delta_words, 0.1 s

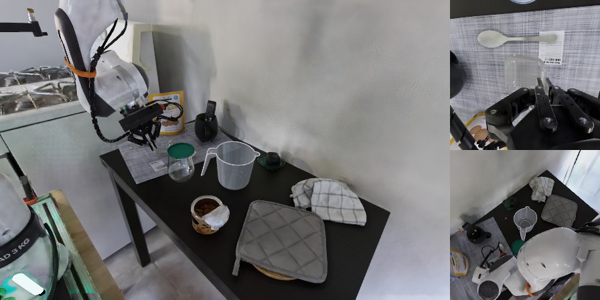R -262 455 714, 24 96 12, -81 27 -52, 10. Camera 507, 2 54 84, 100 -3 0

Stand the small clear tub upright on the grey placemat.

R left 13 down 11 near 2 tipaway 1 tipleft 1 close 10
